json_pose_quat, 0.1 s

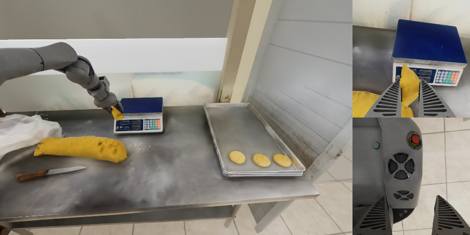R -23 -230 -401, -2 0 -100, 0 -100 0, 119. L 741 356 190, 47 -5 -88, 10 -99 10, 44. Base. Camera 56 23 647, 81 -1 -59, -1 -100 0
{"right": {"position": [-0.023, -0.230, -0.401], "rotation": [0.002, -1.000, 0.000, 0.012], "gripper": 0.119}, "left": {"position": [0.741, 0.356, 0.190], "rotation": [0.039, 0.968, 0.059, 0.242], "gripper": 0.044}, "base": [0.000, 0.000, 0.000]}

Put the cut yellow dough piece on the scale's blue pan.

{"left": {"gripper": 0.045}, "base": [0.009, -0.004, -0.004]}
